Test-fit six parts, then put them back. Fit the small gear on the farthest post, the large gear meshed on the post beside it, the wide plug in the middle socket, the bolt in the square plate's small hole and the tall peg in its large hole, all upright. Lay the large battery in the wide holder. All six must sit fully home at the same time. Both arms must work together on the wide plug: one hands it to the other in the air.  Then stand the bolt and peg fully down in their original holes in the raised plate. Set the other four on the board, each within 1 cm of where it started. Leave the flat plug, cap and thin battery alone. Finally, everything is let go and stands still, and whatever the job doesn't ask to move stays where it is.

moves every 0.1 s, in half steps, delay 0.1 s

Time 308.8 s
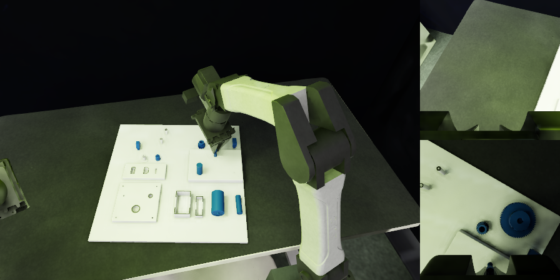C549 R503665380483594530587500549010 L400637321468576556587500549031

R501498496
R503496497
R503496497
R503496497
R503496497
R503496497
R503496497
R503498497
R501496496
R501498496
R501498496
R503498497
R501498496
R501498496
R501498496507500505491
R501500496514500508491
R501500496519500512491
R501496496521500513491
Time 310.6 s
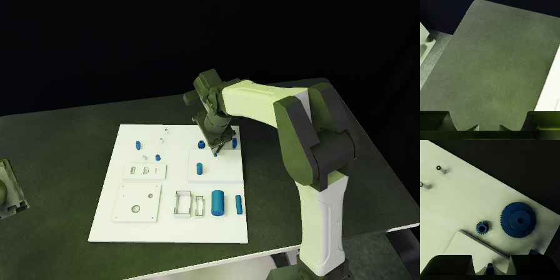C549 R503666380480592535587500549009 L400637321468576556587500549031

R503498497519500512491
R501502496518500509491
R501506496510500506491
R501512498
R501514498
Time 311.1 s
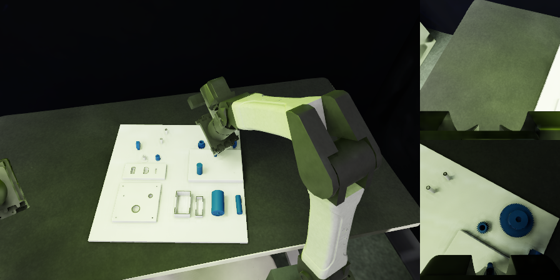C549 R504666379475586544587500549009 L400637321468576556587500549031

R501514498
R501512498
R501510498
R501510498
R501510498
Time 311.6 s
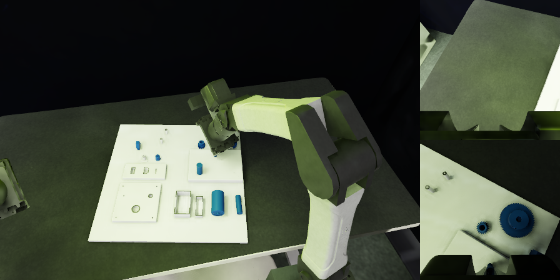C549 R504667379475586544587500549009 L400637321468576556587500549031

R501508498
R501508498
R501506498
R501506498
R501504498
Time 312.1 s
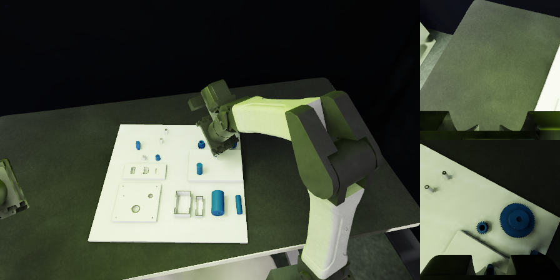C549 R504668379475586544587500549009 L400637321468576556587500549031

R501504498
R501504498
R501504498
R501504498
R499504497
R499504497
R501504498
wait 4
R501494496500500500516
R501488496500500500516
R502470494500500500516
R499446504
R498428506507500503500
R496412509509500504500
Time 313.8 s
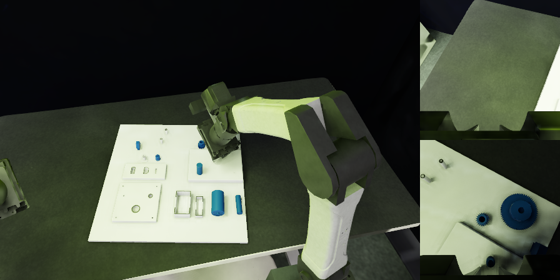C549 R506669375478590538587500549026 L400637321468576556587500549031

R501404518516502509500
R507404526523504511500
R537394521531506514500
R568388514533510515500
R594384501533512515500
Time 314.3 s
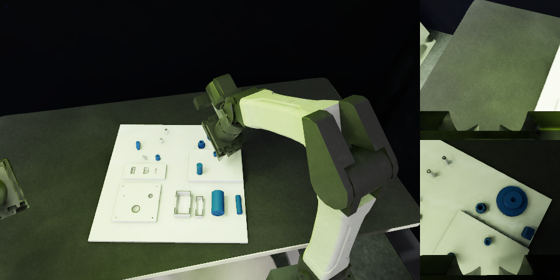C549 R513659371479589539589501546026 L400637321468576556587500549031

R600382497533512513500
R597384494533510513500
R595390488532508511500
R594396486530506510500
R593400483529506507500
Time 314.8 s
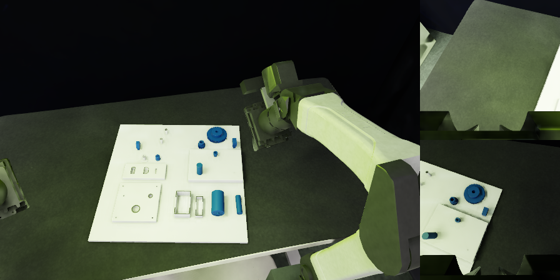C549 R535641366479583552594502534026 L400637321468576556587500549031

R569416489527502507500
R548432493525498503500
R519448506521494502500
R504458512519492501500
R499460519519494501500
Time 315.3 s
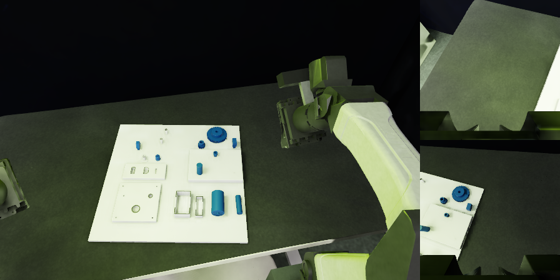C549 R545635361478580556595504531026 L400637321468576556587500549031

R501458524522496500500
R503458525522498500500
R502458527522498498500
R502458527522498498500
R501462524520498499500
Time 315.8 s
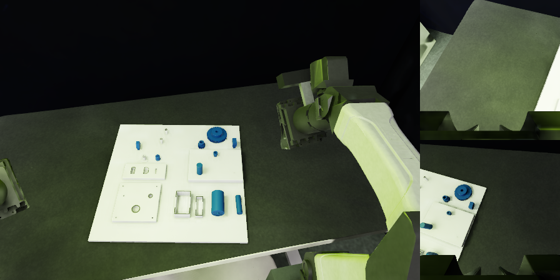C549 R545634361477579557595504532026 L400637321468576556587500549031

R502468522515500500500
R500480515509500499500
R501494509
R500502500
R501506498
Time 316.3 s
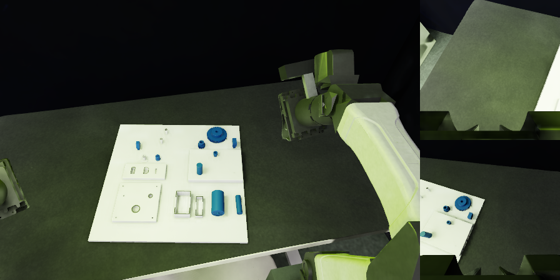C549 R545629365477574563594501533026 L400637321468576556587500549031

R499506497
R501506498
R501506498
R501504498
R499504497
R499504497
R501504498
R501504498
R501504498
R501504496
R501502496
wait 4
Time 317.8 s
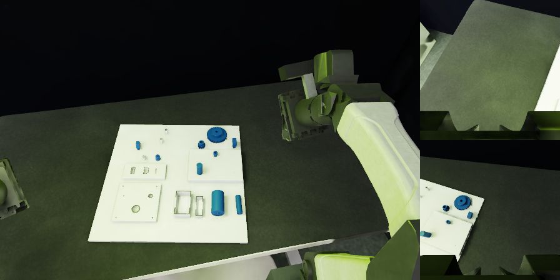C549 R546630364478575562594501533026 L400637321468576556587500549031

hold
hold
hold
hold
hold
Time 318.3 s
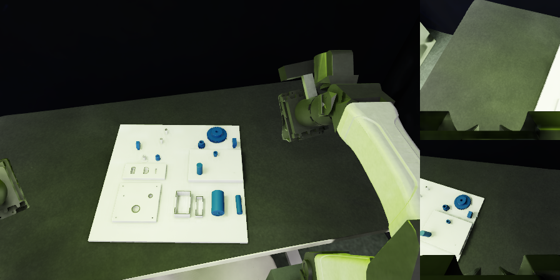C549 R546630364478575562594501533026 L400637321468576556587500549031

hold
hold
hold
hold
hold
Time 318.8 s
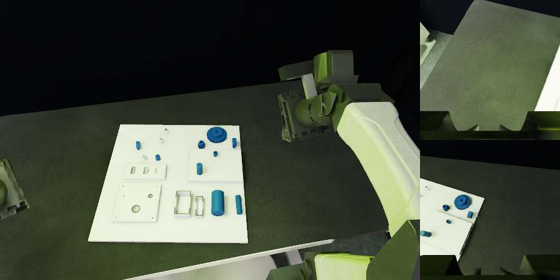C549 R546630364478575562594501533026 L400637321468576556587500549031

done
